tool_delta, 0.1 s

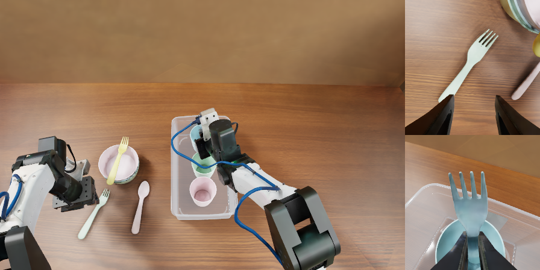R 20 828 460, -34 55 76, 91 0 41, 12. L -296 850 244, 18 98 -2, 96 -18 20, 43. Camera 933, 2 88 48, 100 -2 0

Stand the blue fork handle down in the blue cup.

R504499498500501500488 L500500500500500500501
